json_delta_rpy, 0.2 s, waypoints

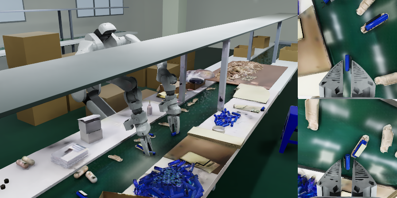R 607 -351 22, 25 9 -96, -31 95 0, 46. L 613 -56 27, 22 -8 -97, -93 27 -23, 32. Camera 1361 -1474 828, -52 78 -34, 83 56 0

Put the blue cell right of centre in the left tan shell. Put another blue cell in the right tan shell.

{"right": {"position": {"x": -0.6, "y": -1.0, "z": -1.3}, "rotation": {"roll": -0.3, "pitch": -0.6, "yaw": 0.4}, "grip": 0.39}, "left": {"position": {"x": -1.2, "y": 1.0, "z": -3.6}, "rotation": {"roll": 1.0, "pitch": -0.1, "yaw": -0.1}}}
